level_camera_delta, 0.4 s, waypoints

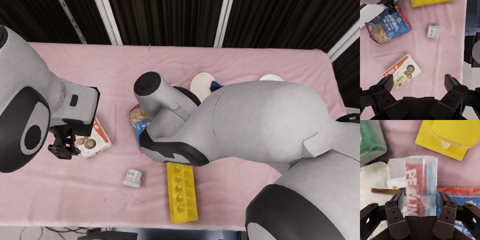R -15 804 278, 18 98 -1, -87 16 -46, 57. L -237 548 180, -1 100 -1, -8 -1 -100, 85. Camera 845, 1 93 36, 100 -1 0

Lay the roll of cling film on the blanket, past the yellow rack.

R501498496499500502501
